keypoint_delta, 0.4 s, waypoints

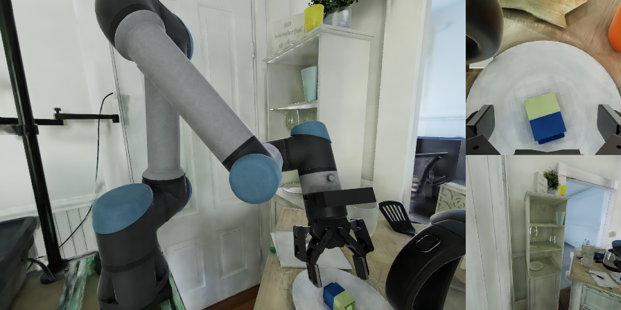R 184 294 296, 6 90 -43, -99 -1 -14, 85. Camera 434, -1 18 98, 100 4 0

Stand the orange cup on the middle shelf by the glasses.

R500498500504499497495499498
